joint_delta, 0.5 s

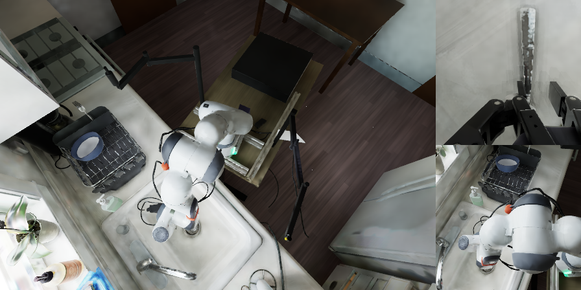R joints 12 44 -11 -120 -8 149 -31, 485 -35 -145, -23 -21 -95, -68 73 1, 33. Camera 429 238 1131, -33 -21 -92, -54 84 0

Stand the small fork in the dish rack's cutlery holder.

R492536502524504517499501
